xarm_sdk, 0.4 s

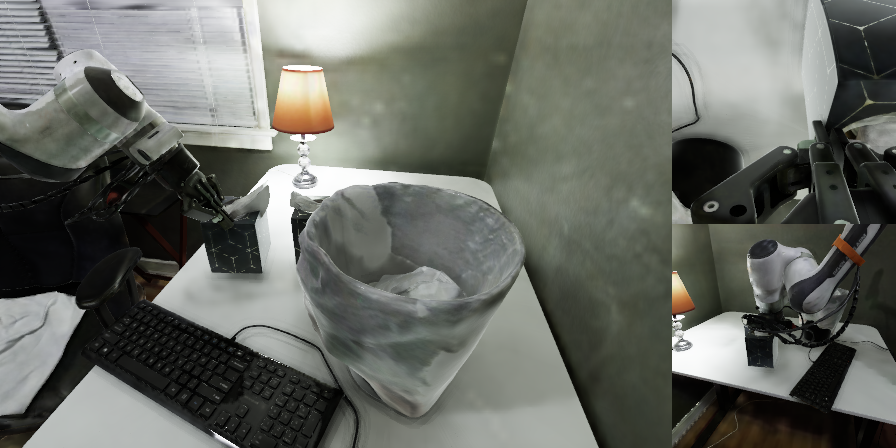R 629 2 160, 22 -47 -85, 93 37 3, 8. Camera 173 -432 522, 78 33 -53, 39 -92 -1
arm.set_servo_cartesian([628.7, 2.3, 160.3, 177.8, 31.3, 110.3])
arm.set_gripper_position(73)

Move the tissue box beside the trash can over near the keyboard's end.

arm.set_servo_cartesian([634.2, 2.4, 133.8, 180.0, 31.4, 111.4])
arm.set_gripper_position(1)
